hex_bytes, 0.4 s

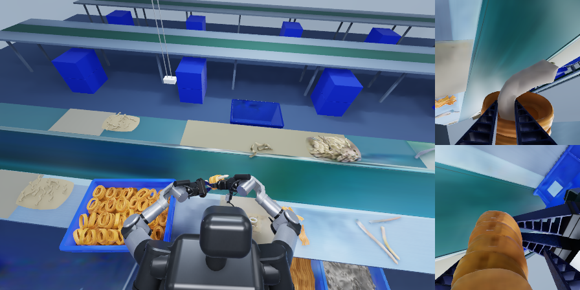R 9 1082 563, -64 70 32, -74 -46 -48, 87. L -13 1114 560, 64 63 44, -29 -33 90, 22. Camera 1264, 2 77 64, 100 -3 0

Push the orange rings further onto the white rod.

80D800752800800800263800800800800800800FFF
